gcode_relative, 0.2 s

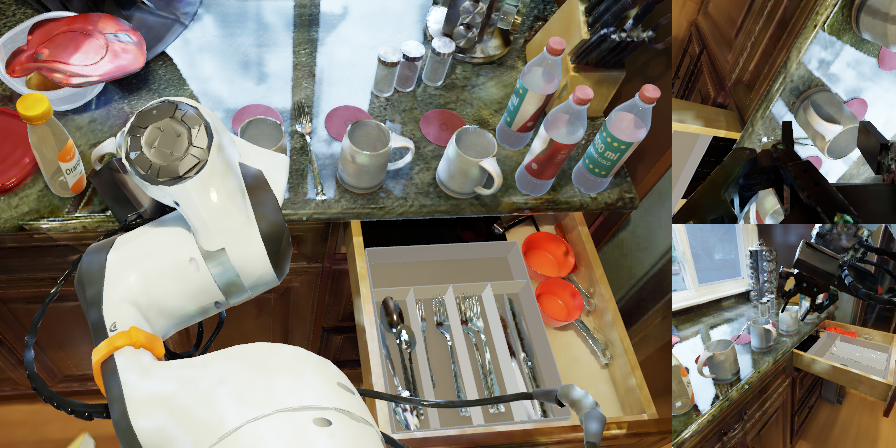R 451 314 410, 50 2 -87, 67 63 40, 52. Camera -27 197 1091, 54 -4 -84, 7 -99 9

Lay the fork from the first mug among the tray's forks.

G91 G1 X1.1 Y19.7 Z5.7 A0.5 B-1.6 C-2.5 S51.2
